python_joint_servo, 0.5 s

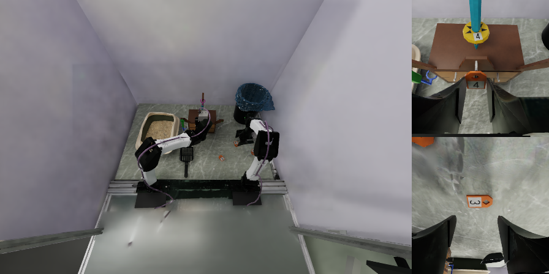R joints -5 107 74 -56 0 79, 333 -301 49, 0 -1 -100, -99 -11 0, 70. L joints -53 105 76 2 -47 -20, 392 -13 196, 95 -3 -32, -3 -100 1, 31. Camera -164 2 957, 50 -5 -86, -2 -100 4
right.servo_j([-0.084, 1.875, 1.288, -0.972, 0.009, 1.373])
right.gripper.move(0.070)
left.servo_j([-0.919, 1.832, 1.326, 0.032, -0.819, -0.355])
left.gripper.move(0.031)

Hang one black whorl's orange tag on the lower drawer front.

right.servo_j([-0.084, 1.900, 1.192, -0.849, 0.007, 1.370])
left.servo_j([-0.912, 1.854, 1.352, 0.015, -0.813, -0.353])
left.gripper.move(0.019)
